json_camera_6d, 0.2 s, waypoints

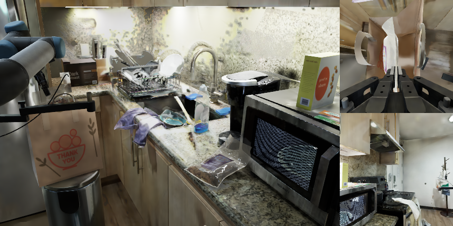R -539 -95 1220, 14 79 59, 58 42 -70, 4. Camera 580, 0 -93 -36
{"arm": {"position": [-0.539, -0.095, 1.220], "rotation": [0.804, -0.439, 0.401, 0.579, 0.423, -0.697], "gripper": 0.004}}

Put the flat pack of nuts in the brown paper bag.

{"arm": {"position": [-0.541, -0.071, 1.233], "rotation": [0.804, -0.438, 0.403, 0.578, 0.413, -0.704], "gripper": 0.000}}
